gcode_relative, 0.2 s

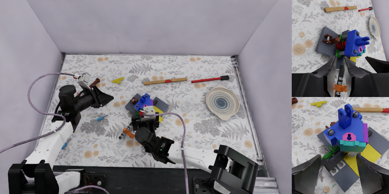R 293 33 133, 94 22 -27, 22 -98 -4, 65. L 363 192 186, 70 -63 -36, -28 -69 67, 15. Camera -5 10 909, 46 2 -89, 2 -100 0

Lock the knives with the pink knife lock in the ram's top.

T1 G91 G1 X1.4 Y-1.5 Z5.2 A-0.3 B-0.1 C0.1 S64.2
T2 G91 G1 X13.5 Y15.3 Z-6.7 A3.4 B2.3 C3.5 S15.2
